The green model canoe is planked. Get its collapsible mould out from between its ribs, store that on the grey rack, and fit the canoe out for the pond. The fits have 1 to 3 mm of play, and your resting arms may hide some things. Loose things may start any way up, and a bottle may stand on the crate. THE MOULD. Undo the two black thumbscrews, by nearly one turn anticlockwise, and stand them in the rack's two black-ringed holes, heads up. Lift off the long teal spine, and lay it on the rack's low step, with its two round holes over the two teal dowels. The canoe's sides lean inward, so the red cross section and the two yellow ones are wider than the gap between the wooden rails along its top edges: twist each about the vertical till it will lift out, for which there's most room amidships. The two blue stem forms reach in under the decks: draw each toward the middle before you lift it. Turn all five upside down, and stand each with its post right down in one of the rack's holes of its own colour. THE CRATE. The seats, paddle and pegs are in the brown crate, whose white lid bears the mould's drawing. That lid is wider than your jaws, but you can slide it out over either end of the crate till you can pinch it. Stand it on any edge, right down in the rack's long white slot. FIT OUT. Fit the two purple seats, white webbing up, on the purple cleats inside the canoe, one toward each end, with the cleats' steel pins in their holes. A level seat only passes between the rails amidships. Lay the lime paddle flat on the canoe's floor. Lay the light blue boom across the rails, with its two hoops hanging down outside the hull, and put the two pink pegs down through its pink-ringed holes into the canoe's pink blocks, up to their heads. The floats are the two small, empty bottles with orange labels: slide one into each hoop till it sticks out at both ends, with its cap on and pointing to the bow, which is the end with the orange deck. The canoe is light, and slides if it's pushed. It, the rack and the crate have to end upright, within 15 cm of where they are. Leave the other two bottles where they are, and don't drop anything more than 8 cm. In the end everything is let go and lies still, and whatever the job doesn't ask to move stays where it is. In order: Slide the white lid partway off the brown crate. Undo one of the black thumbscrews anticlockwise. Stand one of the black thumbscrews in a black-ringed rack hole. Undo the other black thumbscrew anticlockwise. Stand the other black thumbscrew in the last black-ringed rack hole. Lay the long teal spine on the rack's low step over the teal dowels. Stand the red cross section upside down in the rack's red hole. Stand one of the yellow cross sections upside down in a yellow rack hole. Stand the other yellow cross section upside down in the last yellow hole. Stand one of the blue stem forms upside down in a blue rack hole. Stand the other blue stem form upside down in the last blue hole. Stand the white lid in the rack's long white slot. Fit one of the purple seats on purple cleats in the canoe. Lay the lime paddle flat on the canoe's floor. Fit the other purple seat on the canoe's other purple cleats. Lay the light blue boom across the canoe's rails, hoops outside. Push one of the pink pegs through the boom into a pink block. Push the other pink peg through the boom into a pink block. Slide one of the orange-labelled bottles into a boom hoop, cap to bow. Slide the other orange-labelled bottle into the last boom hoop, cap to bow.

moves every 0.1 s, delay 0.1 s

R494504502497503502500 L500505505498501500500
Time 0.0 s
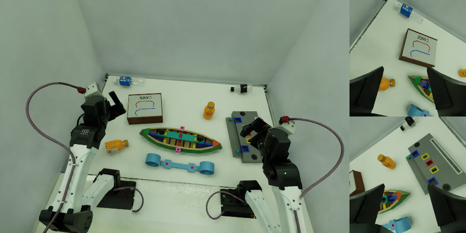C556 R586669347523540589583539461089 L430663374487542590591470528089

R487508503494505504500 L499509510497502501500
R470518508484513509486 L498522526492505501484
R461523511478523513486 L497533540489507502484
R453525514472534516477 L497542554486511503473
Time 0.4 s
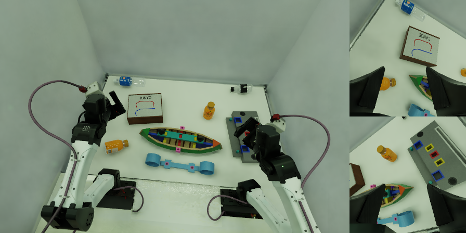C556 R574675350518555581582538456075 L429669379487550586591472530073

R453530514470542517487 L499546561486514504484
R453532510469546518479 L500543565488516504474
R451531507469545518488 L499534568490516504485
R444528503468543521491 L498521572494517504482
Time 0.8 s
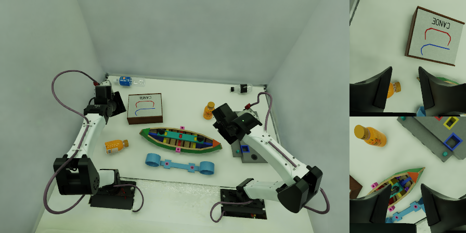C556 R555689359532583546555523420051 L428694394495573568595482526043

R438528501466541522500 L497519575495516504492
R449531496471533518500 L497527572493516503495
R464531490476525513500 L497534568491516503500
R484521485485516508500 L501529548494512503500
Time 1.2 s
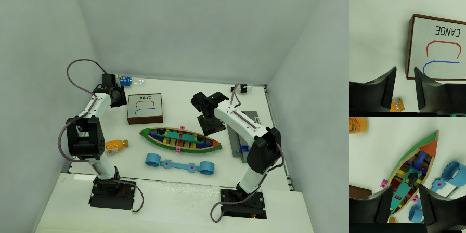C556 R538700364525596515527508404051 L428705413501580560598486516036

R494510487491510505500 L504522527498509502500
R500503490495506502500 L508514509501505501500
R503502492497504500500 L509510508504504501500
R505501493497503499500 L510513507503503501500
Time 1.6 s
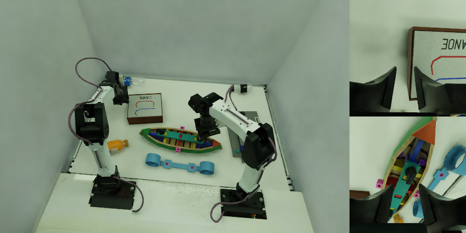C556 R534704362519598505517501402051 L428714422503583556599488511036

R505500494498502498500 L512514505502503501500
R506499494498502498500 L511511506502503501500
R506499494498502498500 L509509506503502501500
R506499494498502498500 L507509504
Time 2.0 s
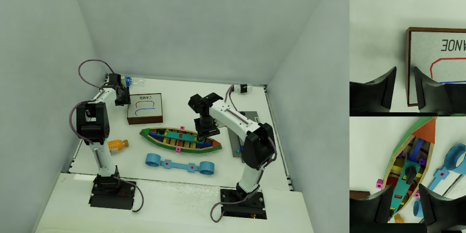C556 R534704362519598504516501401051 L430717423504582557599488509036

R506499494498501498500 L506509502
R505499494 L506509500
R504498495 L506509499
R503498497 L505509498
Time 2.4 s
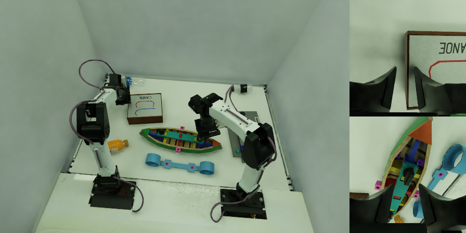C556 R535705361520598503515499401051 L430717424505581559599488509036

R502497499 L505509497
R501498500 L503509496497501500500
R500498501 L502509496497501500500
R500498501 L502509495496500500500
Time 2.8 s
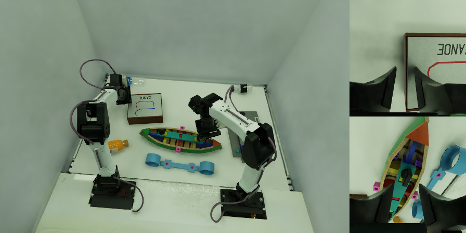C556 R535705360521598501515498401051 L431717424504580560599489508036

R500498501 L502509495496500500500
R500498501 L502508495496500500500
R500498501 L502508495496501500500
L502508495497501500500
L502508495496501499500
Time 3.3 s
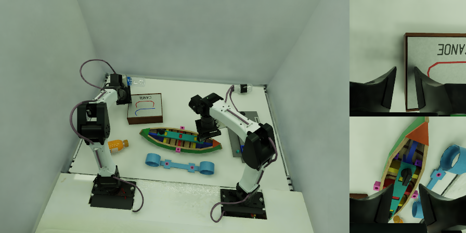C556 R535704360520598502515499401051 L431717424504580560599489508036

L502508495496500500500
L502508495496500500500
R502505501 L503506495496501500500
R503509500500501500500 L504504495496501499500
R503513501 L505502495497502499500
R500515504 L507500495497502500500
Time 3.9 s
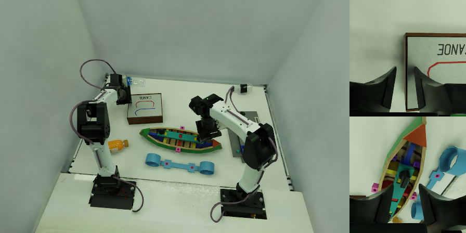C556 R537706358522598500515497401051 L431717424504580560599489508036

R498514506 L511501495496503500500
R497513507503500502500 L515501495496504500500
R496508507503500502500 L518501494496505499500
R496504507503500502500 L520501494496505499500
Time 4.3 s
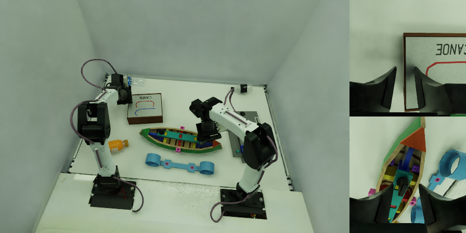C556 R537711358522598500515497401051 L433717425504580560599490507036

R496500507 L520501494496505498500
R497500506 L520501493496505498500
R498500505 L521501493496506496500
R498500505 L522501492496506493500
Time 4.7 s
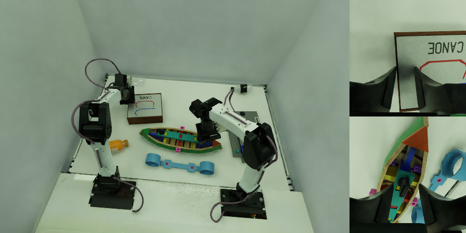C556 R536711359521598501515498401051 L437717425505580560599491504035

R498500504 L525502492496507491500
R499500503 L530502491496509488500
L536502490496510488500
L540502489496511490500
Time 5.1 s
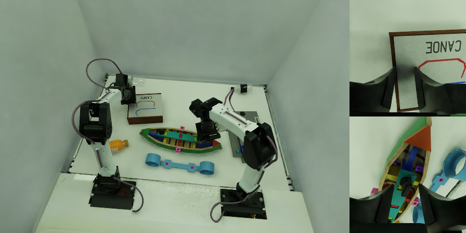C556 R536711360520598502514499401051 L439717424509580560599488501036

L542501488496511492500
L541501487496510493500
L535501487496509494500
L529501488496507494500
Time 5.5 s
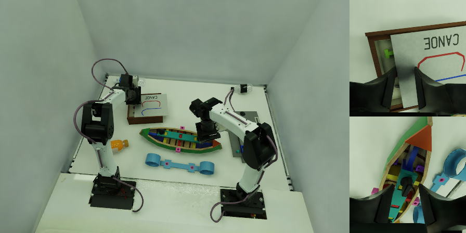C556 R536711360520598502514499401051 L447717424515579559599485494036

L521501488495506494500
L516501489495504495500
L511496490495503495500
L508491490495502495500
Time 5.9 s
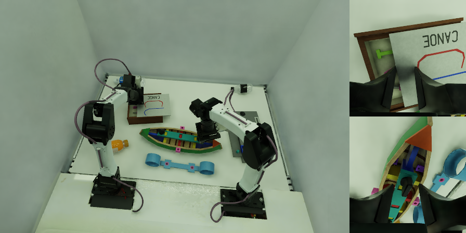C556 R536711360520598502514499401051 L450717423517579559598485492036

L506481491495502495500
L504470491495501495500
L503459492496501495500
L502447499500500496500
L502445506504500496500
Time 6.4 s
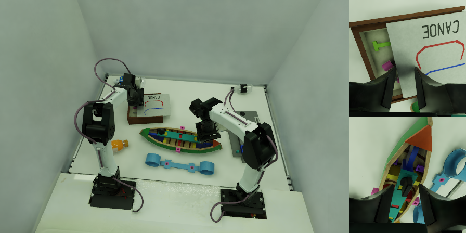C556 R536711360520598502514499401051 L451715419519584550598483492036

L501448507506499496500
L501458505506499496500
L501463505506499496500
L501463508508499496500
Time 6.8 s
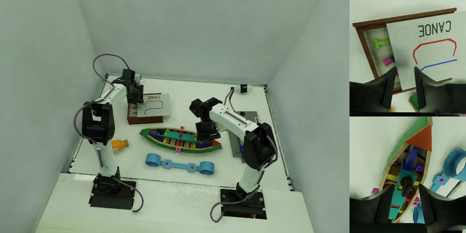C556 R536711360520598502514499401051 L451711418519586548598483492036

L501462510509499496500
L501461512510499496500
L501461512510499496500
L501464511509499497500
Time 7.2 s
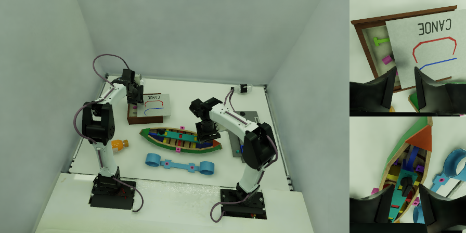C556 R536711360520598502514499401051 L451710419520585549598482492036

L499471508508499498500
L498483504504499499500
L497497500
L498505500
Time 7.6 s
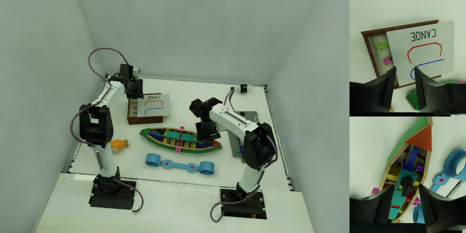C556 R536711360520598502514499401051 L452700421522580556598480491036

L498508499
L499507500
L499507500
L499506500
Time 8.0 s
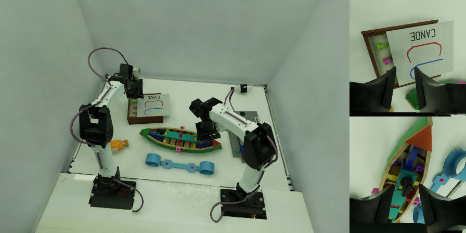C556 R536711360520598502514499401051 L452700421522580555598480491036

L499506501
L499506501
L499505501
L499502501
hold
L499498501
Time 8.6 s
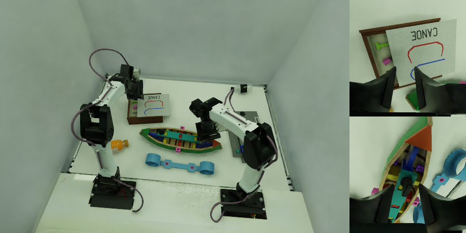C556 R536711360520598502514499401051 L452702421522581554598480491036

L499499501
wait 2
R500500500500500500460
R500500500500500500460
R500500500500500500461
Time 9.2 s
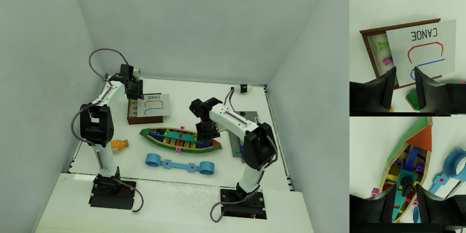C556 R536711360520598502514499401012 L452702421522581554598480491036

R500500500500500500487
R500500500500500500490
R500500500500500500490
R500500500500500500490
R500500500500496500490
R500500500500491500490
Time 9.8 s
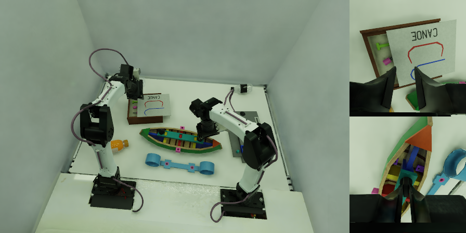C556 R536711360520598502514499401011 L452702421521581554598480491036

R500500501500478499490
R499500502500466499490
R499500502500454499490
R498499502500446500490
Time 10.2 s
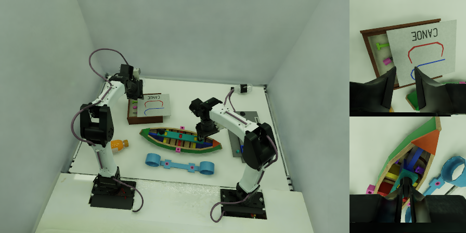C556 R536711360520598506533499406011 L452702421521581554598480491036

R498499502500441500490
R498499502501438500490
R497500502501437500490
R496500501501436501490
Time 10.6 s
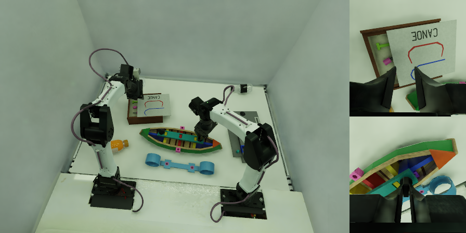C556 R536710361514598515580497441011 L452702421521581554598480491036

R495500501501436501490
R494500500501435502490
R493499500500435502490
R493500499500434502490
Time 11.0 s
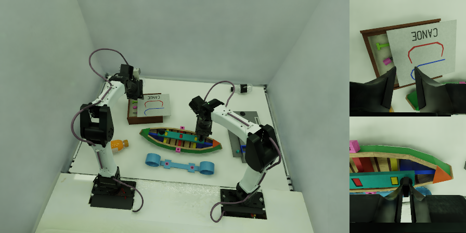C556 R536710362505598519599497487011 L452702421521581554598480491036

R493500498500434502490
R494500497501434502490
R494500496501434502490
R494500495501434502490
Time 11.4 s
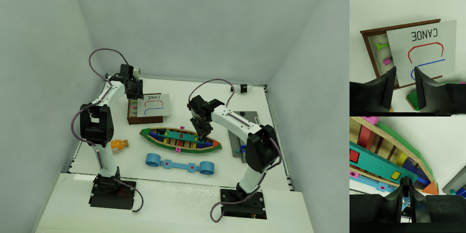C556 R535710362491598516586499551011 L452702421521581554598480491036

R495500495501434501490
R496500494501434501490
R496500494501436501490
R497499495501439501490
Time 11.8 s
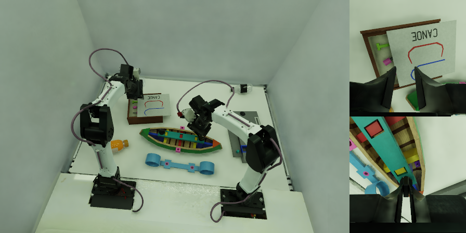C556 R534710361482598508544500590011 L452702421521581554598480491036

R497500496501446500490
R497500496501453500490
R498500497501465500490
R498500497500474500490
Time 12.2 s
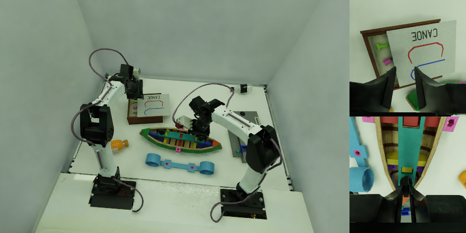C556 R534709361479598501501499600011 L452702421521581554598480491036

R497500498500483500540
R497500498500490500540
R496500499499494500539
R494500500499496502506
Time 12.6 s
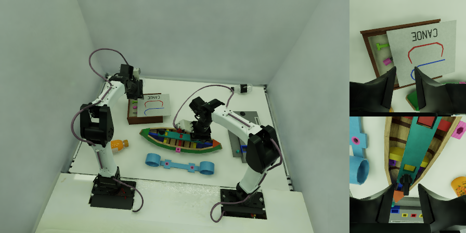C556 R535709360482598499489499599051 L452702421521581554598480491036

R492500500499497502500
R492501500499498503500
R493502499
R494503498
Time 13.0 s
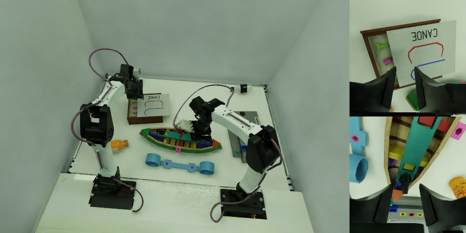C556 R535709361481598499487499599053 L452702421521581554598480491036

R494502499499506502500
R495501500500513501500
R496500501500532501500
R498500503500550501500
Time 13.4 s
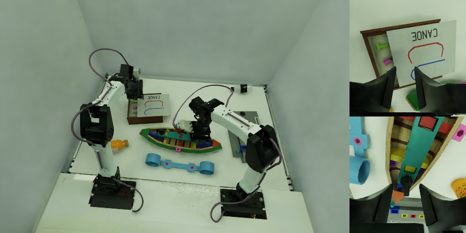C556 R534709360481598498491501600053 L452702421521581554598480491036

R499500505501567501500
R502500507502578500500
R504501507502585500500
R506501506502588500500
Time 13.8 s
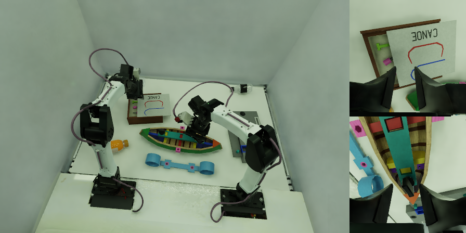C556 R533709361482598507544502590053 L452702421521581554598480491036

R507501505502590499500
R509501504502591499500
R510501504503592499500
R511501503502592498500
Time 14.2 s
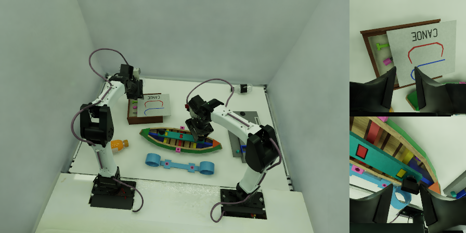C556 R533709361493598516594501533053 L452702421521581554598480491036

R512501501502592498500
R512501501501593498500
R512500502502591497500
R512500504502589496500
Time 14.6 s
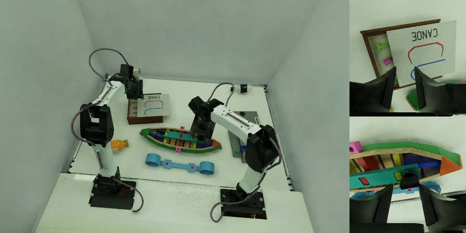C556 R533709359508599514585501447053 L452702421521581554598480491036

R514500504502579495500
R515500503502569494500
R515500502502552494500
R515500502502539494500
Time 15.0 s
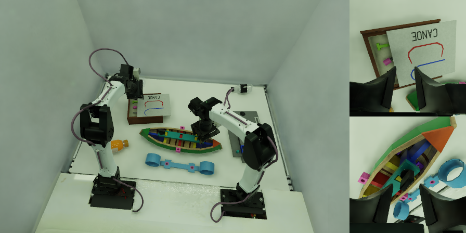C556 R533709359515599504536499407053 L452702421521581554598480491036

R514500503502526495500
R513500503502517495500
R512500503501511495500
R512500502501507495500
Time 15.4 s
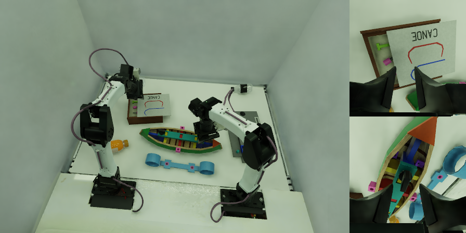C556 R533709359516599502519499402053 L452702421521581554598480491036

R512500502501506495500
R512500502501505495500
R511500502501504495500
R510500502501503496500
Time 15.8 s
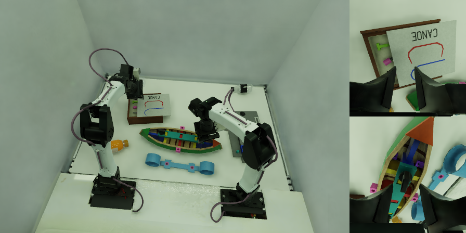C556 R535709360518598502516499401053 L452702421521581554598480491036

R506500501
R503500501
hold
hold
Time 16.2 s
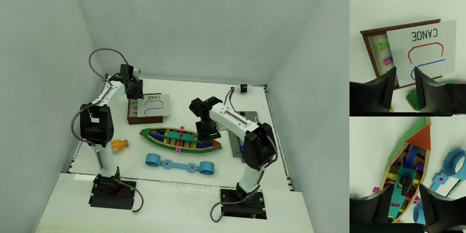C556 R536709360521598502514499401053 L452702421521581554598480491036

hold
hold
R499500499499499501460
R499500499500499501460
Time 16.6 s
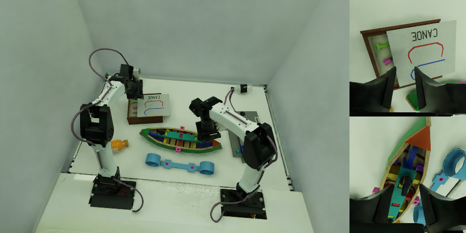C556 R536709360521598502514499401043 L452702421521581554598480491036

R499500499499499501460
R499500499499499501485
R499500500500499501490
R499500499500499501490
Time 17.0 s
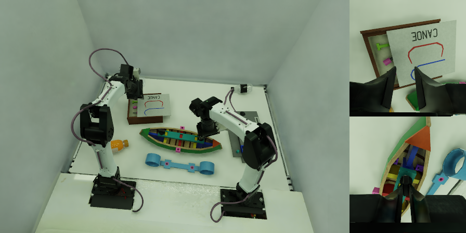C556 R536709360521598502514499401011 L452702421521581554598480491036

R499500500500499501490
R499500500500495500490
R499500500500491500490
R498500501500478500490
R498500502500467500490
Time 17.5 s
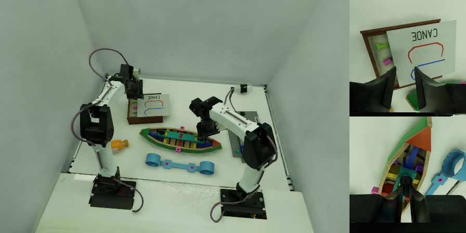C556 R536709360521598503518499402011 L452702421521581554598480491036

R497499503500455500490
R497499503501446500490
R496499503501441500490
R496499503502438501490
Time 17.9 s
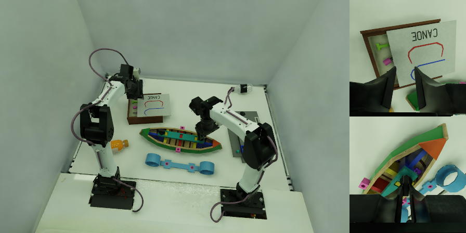C556 R536709361519598508553497415011 L452702421521581554598480491036

R496499503502437501490
R495499503502436502490
R494499503502436502490
R494499501502436502490
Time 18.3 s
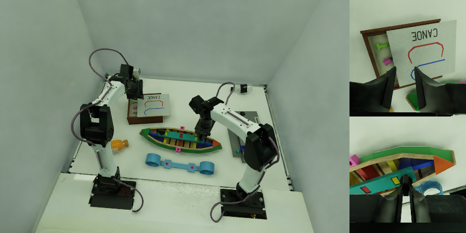C556 R536709361511598515591497458011 L452702421521581554598480491036

R494499501503436502490
R494499500503436502490
R494499500503436502490
R493499499503435502490
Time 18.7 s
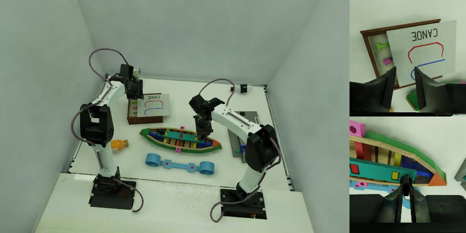C556 R535709361498599517598498521011 L452702421521581554598480491036

R493499499503435502490
R494499498503435502490
R495498498503435502490
R494498497503435502490
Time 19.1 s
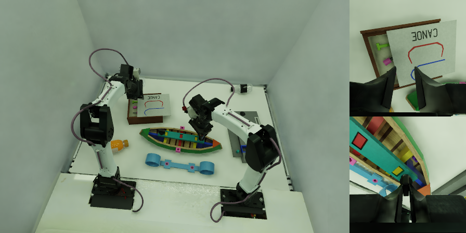C556 R535709362489599513575500566011 L452702421521581554598480491036

R495498497502452502490
R495498497502469502490
R495497498502483502490
R495495499502490502490
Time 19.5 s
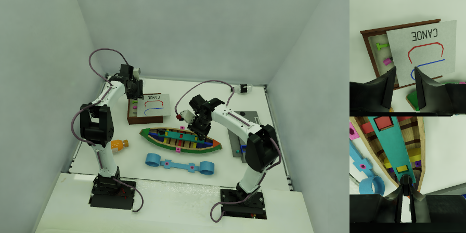C556 R535709361483598506541501591011 L452702421521581554598480491036

R495494499502494501490
R495493499503496501490
R495492500503497502490
R495491500503497502490
